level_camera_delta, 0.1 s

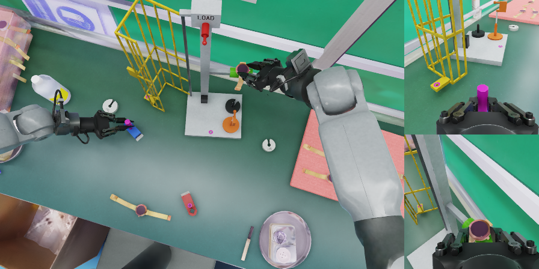R 121 745 373, -48 72 50, 72 -1 70, 37. L -243 935 265, 82 54 17, 20 0 -98, 17. Camera 997, 0 97 24, 100 0 0

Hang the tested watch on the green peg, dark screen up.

R500502499500500500463 L500500500500500500483
